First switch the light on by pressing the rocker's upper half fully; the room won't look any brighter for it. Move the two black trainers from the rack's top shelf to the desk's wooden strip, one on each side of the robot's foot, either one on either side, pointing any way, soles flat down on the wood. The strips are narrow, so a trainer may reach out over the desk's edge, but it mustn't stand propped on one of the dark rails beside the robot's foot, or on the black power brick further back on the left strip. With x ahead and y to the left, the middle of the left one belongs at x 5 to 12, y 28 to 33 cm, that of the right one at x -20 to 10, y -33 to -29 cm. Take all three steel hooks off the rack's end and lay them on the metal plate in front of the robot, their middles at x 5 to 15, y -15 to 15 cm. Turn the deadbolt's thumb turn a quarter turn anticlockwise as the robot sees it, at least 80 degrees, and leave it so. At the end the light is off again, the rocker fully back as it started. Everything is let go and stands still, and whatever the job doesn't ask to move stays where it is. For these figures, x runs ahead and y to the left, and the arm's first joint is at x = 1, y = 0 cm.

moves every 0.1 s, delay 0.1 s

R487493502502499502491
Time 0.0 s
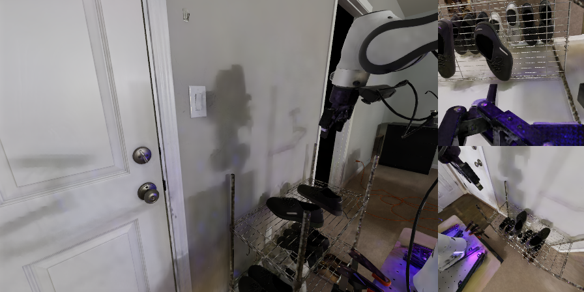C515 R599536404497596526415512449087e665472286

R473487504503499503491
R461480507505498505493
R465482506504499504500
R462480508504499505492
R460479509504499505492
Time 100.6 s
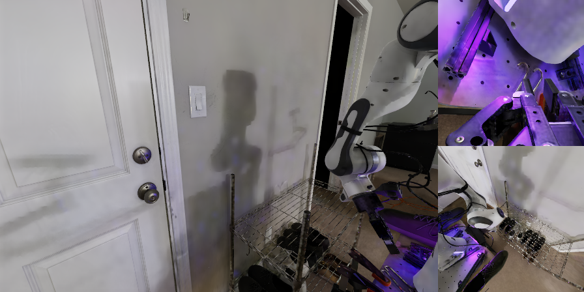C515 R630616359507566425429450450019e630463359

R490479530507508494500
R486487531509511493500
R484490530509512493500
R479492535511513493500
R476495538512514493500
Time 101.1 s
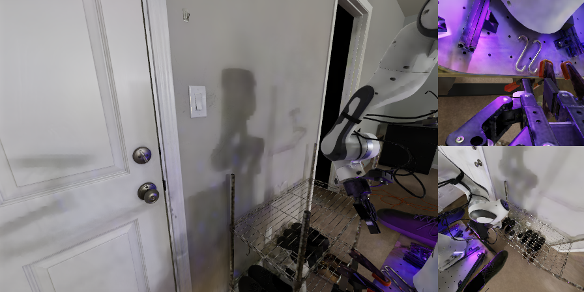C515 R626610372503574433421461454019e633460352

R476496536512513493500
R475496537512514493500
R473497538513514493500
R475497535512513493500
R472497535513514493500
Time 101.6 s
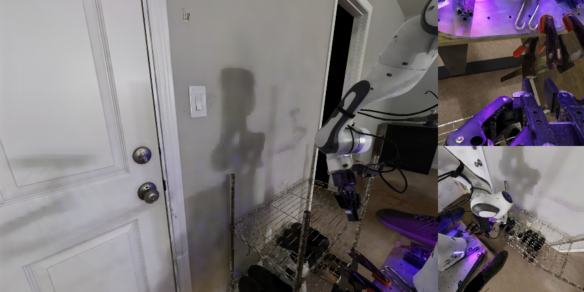C515 R618610387499583445411474463019e633460351

R470497536513515493500
R471498532512513494500
R468499531513514494500
R465500530513515493500
R468501525511513494500
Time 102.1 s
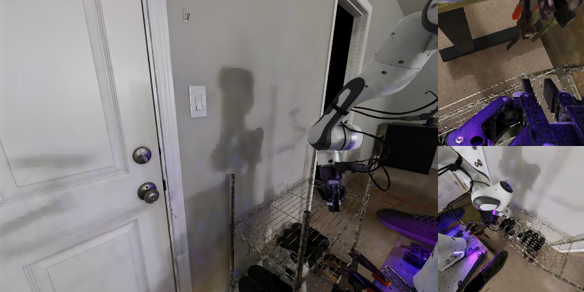C515 R609610400497592460404486475019e631460351

R464503523512513494500
R461506524513515493500
R464507520511513494500
R461509517511513493500
R459511517512514493500
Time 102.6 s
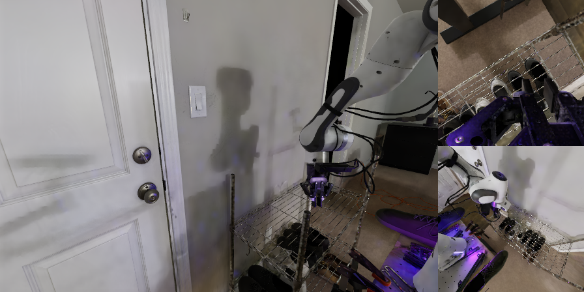C515 R597611410498597476401496491019e628460350

R463511516511512493500
R460513513511512493500
R458514512512513492500
R459514511511512492500
R456516508511512493500
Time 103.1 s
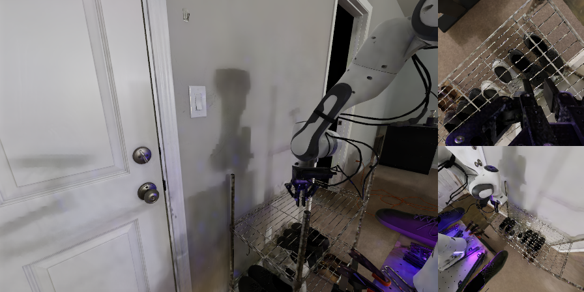C515 R583614415502600491400503508019e621463353

R454517508512512493500
R455517508512513493500
R454519508513513493500
R454520508513513493500
R457521509513513493500
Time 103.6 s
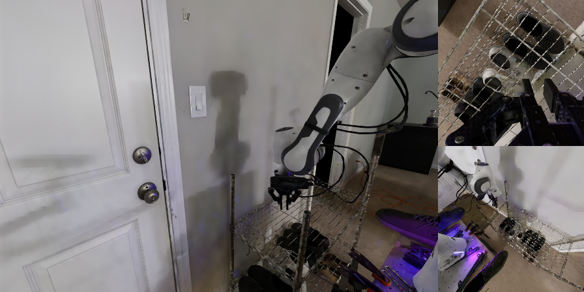C515 R566618416509599504403508525019e611467355

R458525509513513492500
R458528510514513492500
R461529509514512492500
R464533509514512491500
R466535508514512491500
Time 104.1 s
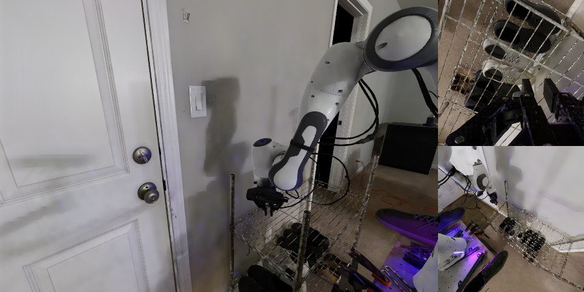C515 R551626417517597516410509542019e595476355

R469535508514512490500
R471538508514512490500
R472540508515511490500
R473541509515511490500
R480530509512508492500
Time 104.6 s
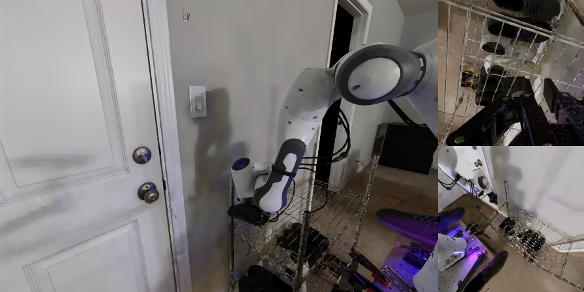C515 R540640417528593525419508557019e578490351

R481531509512508492505
R481532508512509492505
R479536506513510492500
R480531505512508493500
R479535503512508493500
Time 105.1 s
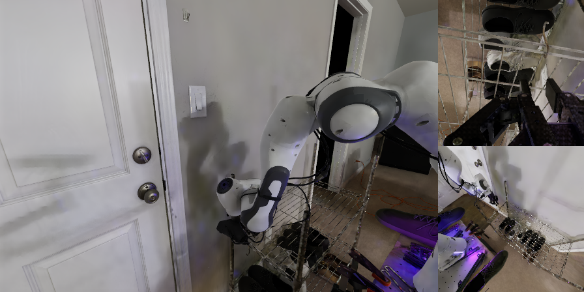C515 R534653417537587532426506567024e568506348

R479537503512509493500
R477540503513510492500
R480531504511507494500
R484532507510506494500
R490531509509505495500
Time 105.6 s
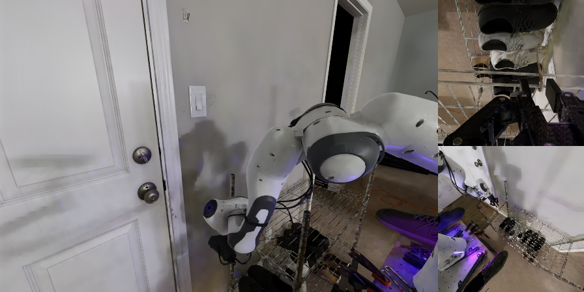C515 R529667417546581536435503576024e561524345

R492523509507503496500
R496521510505502497500
R500518509504501498500
R501515509503501498500
R500509507
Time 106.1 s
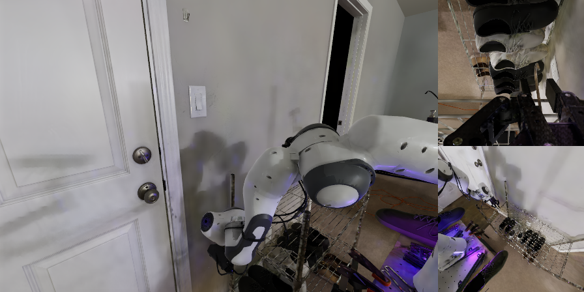C515 R530677419550578539438501578024e560536346

R499507507
R498506506
R497506505
R497506505
R498507504
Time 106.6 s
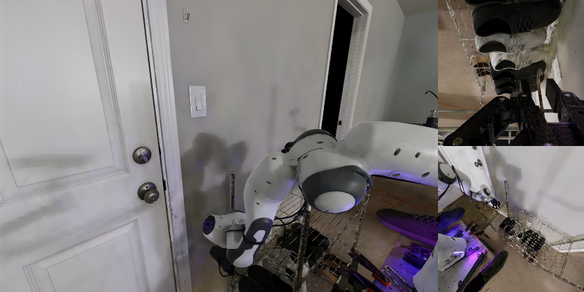C515 R532681421550577539438501579024e560540347

R498507504
R497506504
R495504504
R493502503
R493500503
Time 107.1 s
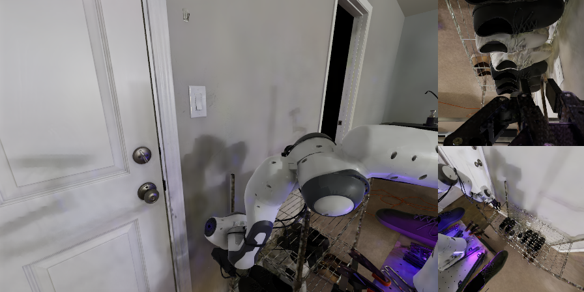C515 R534684422551577539438502579024e561542348

R492499502
R493499502
R493499502
R494499502
R496499501
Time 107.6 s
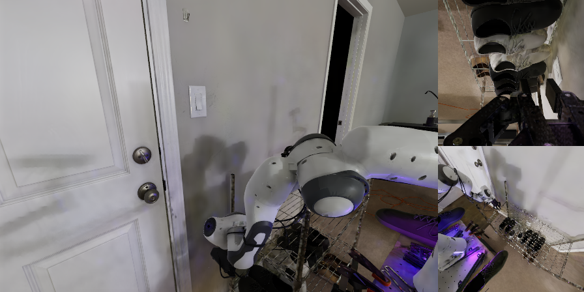C515 R532684422551577539438501579024e561543348

hold
hold
R501498499
R502498499
R502498499
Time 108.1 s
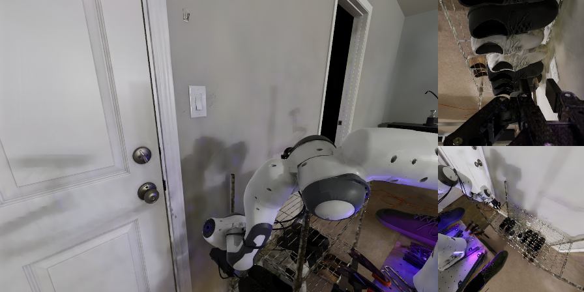C515 R531684422550577540438500578024e561544347

R502498500
R502498500
R501499499
R501499499
hold
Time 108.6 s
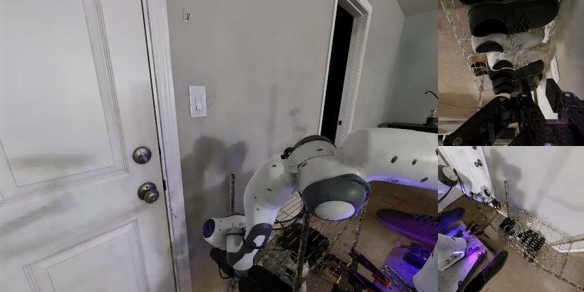C515 R532684422551576540438500578024e561544347

hold
R500499499499500500476
R500499499499500500476
R500499499499500500478
R500499499499500500489
R500499499499500500494
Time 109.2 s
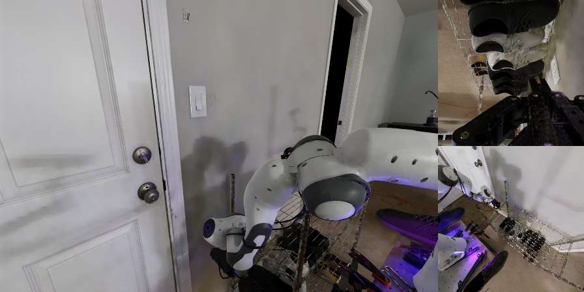C515 R532684422551576540438500578005e561544347

R500499499499500500494
R500499499499500500494
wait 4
R499490498
R498479496
R492458492
R487441487
R491450486
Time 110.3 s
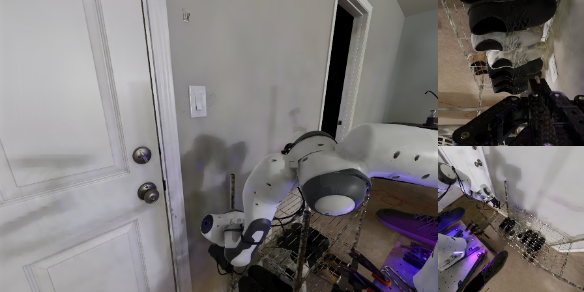C515 R529678423550577540438500579005e560540347

R497465488
R505484492
R509497496
R509502498
R505502500
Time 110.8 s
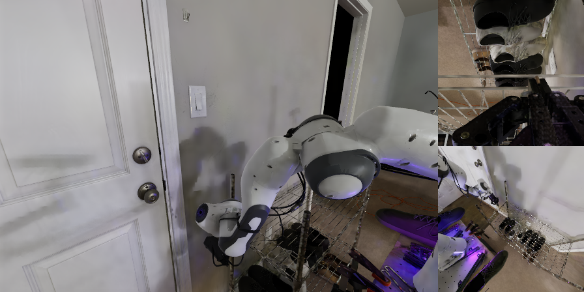C515 R527667419551577538439501579005e560530344

hold
R495498503502498501494
R495498504502498502494
R496498504
R498498504
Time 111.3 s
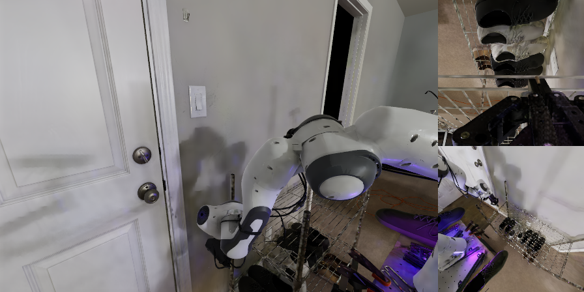C515 R528668419551577539438502578005e560530344

R500499502
hold
hold
hold
hold
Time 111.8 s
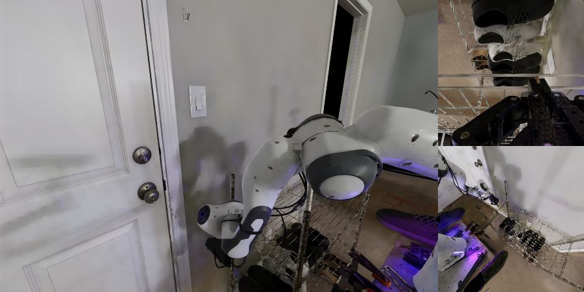C515 R528667419550577540437500578005e560530343

hold
hold
hold
R508480501494494502494
R517460501489489504494
R526442500484484505494
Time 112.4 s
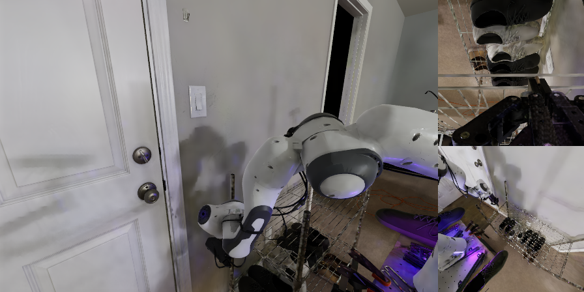C515 R528666420548578541435500576005e561526344

R532429497480482505494
R536426493478481506494
R539427490477480506494
R541433487476480507494
R542439485477479507494
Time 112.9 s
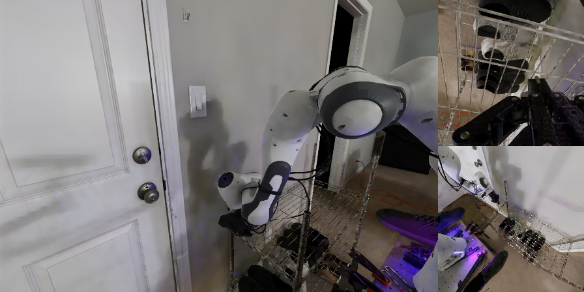C515 R537644423535587534420509559005e572499348

R545446486477479508494
R548450487478479508494
R548459488480480508495
R546465489482482508494
R538473490485485507494
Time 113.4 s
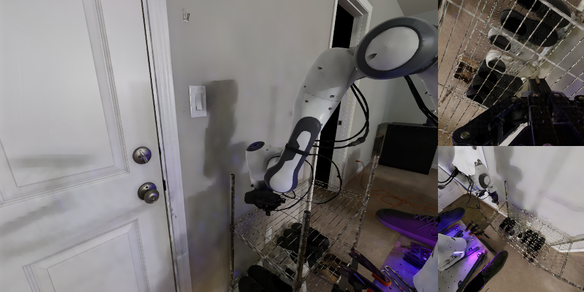C515 R555626420522596517407516534005e594476355

R537479490485486507495
R537482491485486507494
R536484493486487506494
R539484495486486506495
R541483493486486506495
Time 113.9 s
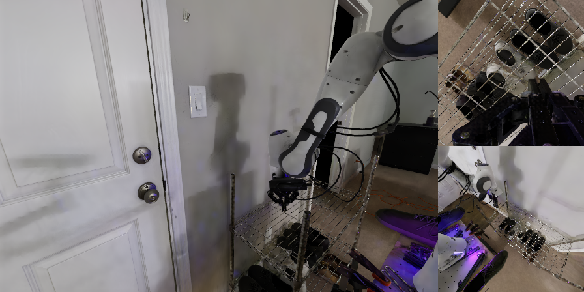C515 R570620418514599503402514514005e610468356

R538484492486487505495
R540483489485487505494
R540483487484486506495
R533485488485487506495
R533485485485486506495
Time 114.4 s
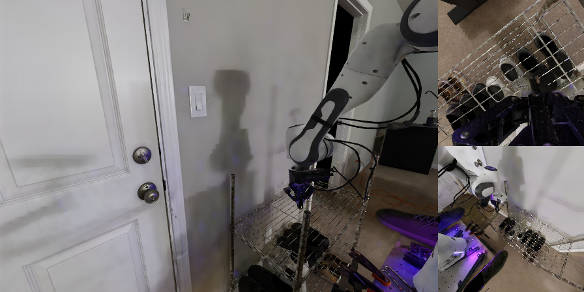C515 R586616415510599489401509495005e619464355

R534486483484485507495
R527487484486488506495
R529488482485488507495
R531488480483486507495
R525490483486489506495
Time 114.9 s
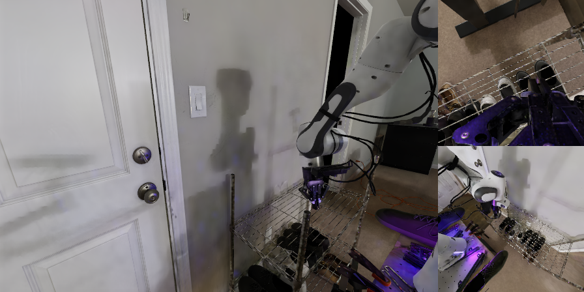C515 R600614408509596475403502477005e625462353

R526491481485488507495
R526491476484487508495
R521492480486489507495
R521493477486489508495
R522493473485487508495
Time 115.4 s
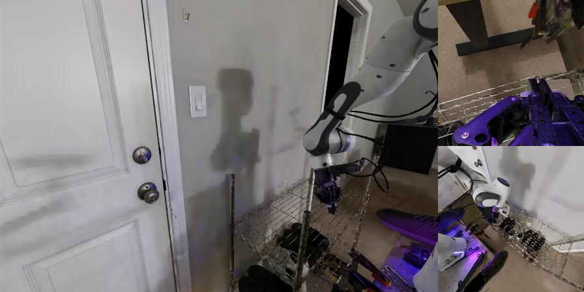C515 R611613400510591460408493461005e628461353

R518493477486489507495
R520494474486489507495
R522496472485487507495
R520496476487489506495
R523497474486488506495
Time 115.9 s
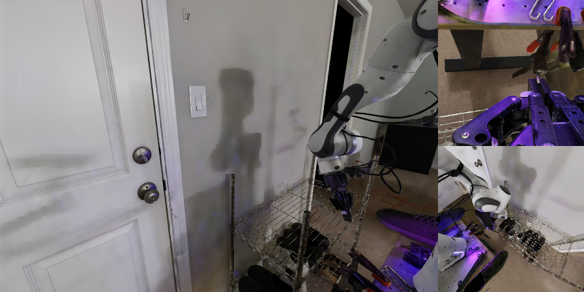C515 R619613388511584447416479449005e629461353

R525498472485486506495
R522498476486488506495
R524500475485487506495
R526500473484487506495
R522500478486489505495
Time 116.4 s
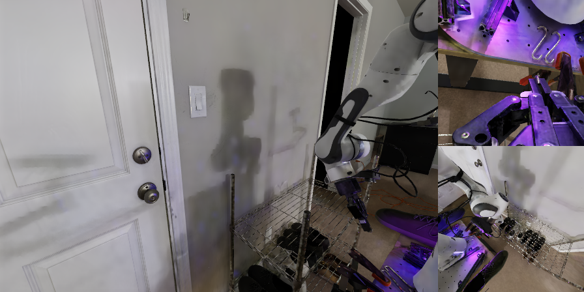C515 R627613375517576437427466440005e629462355

R523503475486489505495
R523505473486489505495
R518504481489492504495
R516508481491495503495
R515513481493496503495
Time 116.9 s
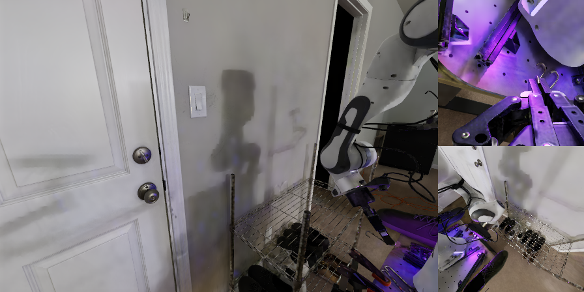C515 R634615364523567430438455436005e628463358

R511511488495498503495
R510516489498499502495
R509518491
R508519491
R506514496
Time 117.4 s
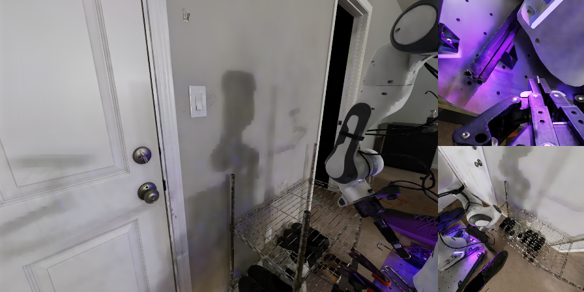C515 R638619355525564428441451436005e627465361

R505513498
R504512500
R503512501
R503511501
R502511501
